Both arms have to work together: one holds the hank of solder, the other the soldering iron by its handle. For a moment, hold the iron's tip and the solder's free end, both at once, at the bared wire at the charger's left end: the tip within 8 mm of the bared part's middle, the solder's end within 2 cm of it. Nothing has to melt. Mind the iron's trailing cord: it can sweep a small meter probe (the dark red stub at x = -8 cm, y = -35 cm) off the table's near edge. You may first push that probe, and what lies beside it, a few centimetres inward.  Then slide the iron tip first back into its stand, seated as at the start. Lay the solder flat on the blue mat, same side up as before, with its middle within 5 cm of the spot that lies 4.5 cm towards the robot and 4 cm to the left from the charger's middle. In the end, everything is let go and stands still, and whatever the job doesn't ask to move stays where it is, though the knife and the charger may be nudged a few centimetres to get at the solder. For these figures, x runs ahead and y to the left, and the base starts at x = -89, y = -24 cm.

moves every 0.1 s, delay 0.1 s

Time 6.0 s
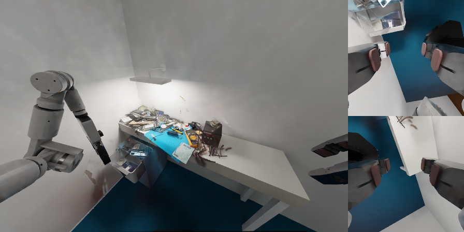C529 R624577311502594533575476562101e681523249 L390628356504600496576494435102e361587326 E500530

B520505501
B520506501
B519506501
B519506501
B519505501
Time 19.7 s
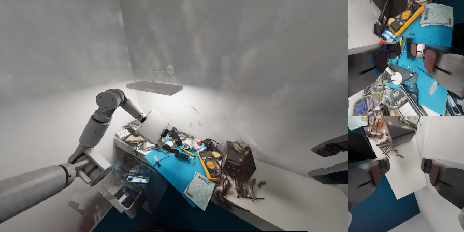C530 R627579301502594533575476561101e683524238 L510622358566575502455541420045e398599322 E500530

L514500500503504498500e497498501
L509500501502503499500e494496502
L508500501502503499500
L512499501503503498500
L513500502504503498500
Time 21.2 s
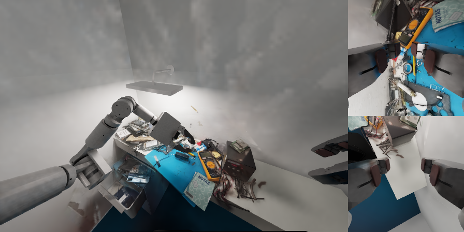C530 R627579301502594533575476561101e683524238 L529620360574567502448560440042e399600321 E500530

L512500502504504498500
L513500502504504498500
L514500501504503498500
L514500501505503498500e498499501
L513500501505504498500e496498501
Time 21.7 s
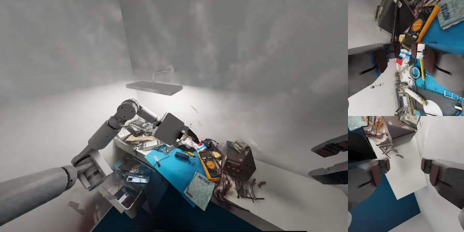C530 R627579301502594533575476561101e683524238 L538620361578563503447568449042e401601321 E500530

L510501502504503498500
L511499502503502498500
L511500501503503498500
L510500501504503498500
L509500502503502498500e496497502
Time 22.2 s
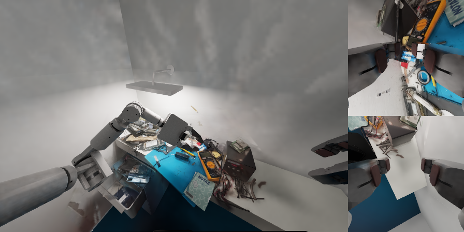C530 R627579301502594533575476561101e683524238 L543620362580560503447573458042e401601321 E500530

L508500501503502499500e495495503
L506500501503502499500
L506500501502502499500
L506500501502501499500
L506500501502501499500
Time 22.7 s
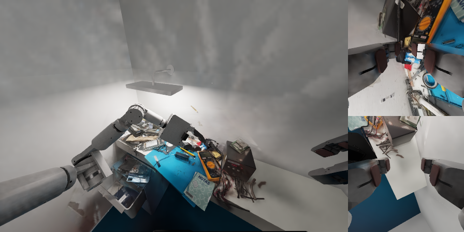C530 R627579301502594533575476561101e683524238 L546620363581558503447576462043e401601321 E500530

L505500500e496495502
L504500500501501499500e494494503
L503500501502501499500
L503501501
L503500501501501500500
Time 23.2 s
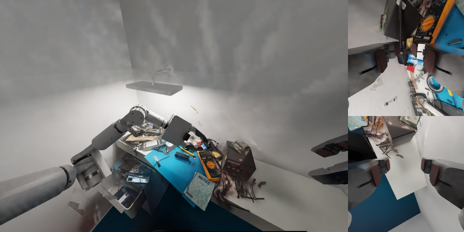C530 R627579301502594533575476561101e683524238 L549620363583556503448578465044e400600322 E500530

L502500501502501500500
L502500501
L503500500501501499500
L503500500
L502500500e497497502
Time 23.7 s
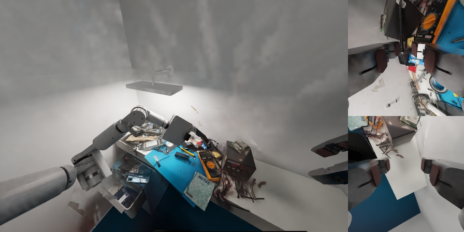C530 R627579301502594533575476561101e683524238 L550620364583556503448579468044e401600322 E500530

L502499500501501500500e497496502
L502500501
L502500501
L502500500501501499500
L503499500
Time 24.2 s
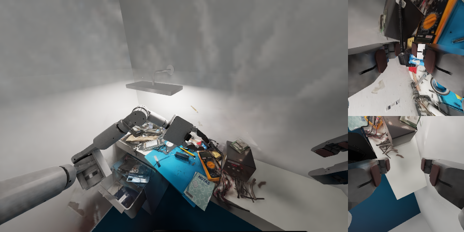C530 R627579301502594533575476561101e683524238 L552620364583555503448580470044e401599322 E500530

L502500501
L502500501501500499500
hold
hold
hold
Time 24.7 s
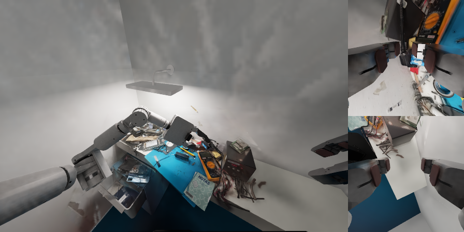C530 R627579301502594533575476561101e683524238 L553620364584554503449581471045e401600322 E500530

hold
hold
hold
hold
hold
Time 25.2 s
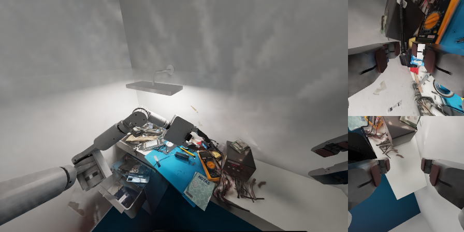C530 R627579301502594533575476561101e683524238 L553620364584554503449581471045e401600322 E500530

hold
hold
hold
hold
hold
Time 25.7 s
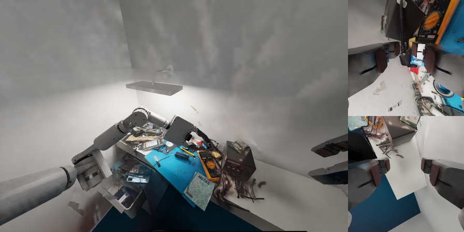C530 R627579301502594533575476561101e683524238 L553620364584554503449581471045e401600322 E500530

hold
L506500498498501500500
L512501497497502500500
L512501499497501500500
L512500498497501499500
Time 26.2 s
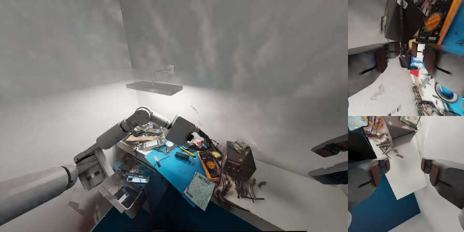C530 R627579301502594533575476561101e683524238 L556621363584554500448580469045e404598322 E500530

L513501498497501499500
L513502498497501500500e508490503
L513501498497501500500e506489504
L507501499
L506502499
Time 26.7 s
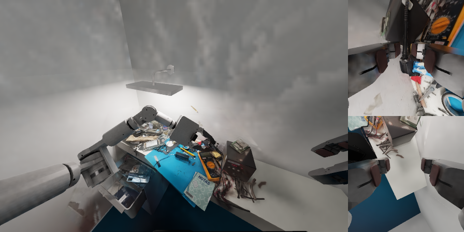C530 R627579301502594533575476561101e683524238 L562622362584553496449579466045e409595323 E500530

L508503499
L508504499
L507504499
L505502499
L504502500e500495502
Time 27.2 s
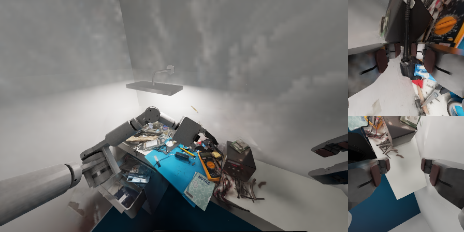C530 R627579301502594533575476561101e683524238 L566623362585553496449579466044e411595323 E500530

L505503500e500495502
L504504500
L504503499
L504502499
L504502500
